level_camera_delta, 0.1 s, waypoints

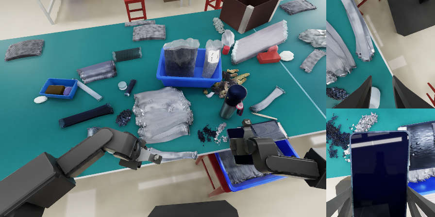R 310 721 247, -2 94 34, 100 1 3, 80. L -120 646 175, 11 99 3, -29 6 -95, 32. Base. Camera 795, -4 85 53, 100 4 0

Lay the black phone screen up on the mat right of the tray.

R550496502505497500488 L501500500499500499501 B500500499
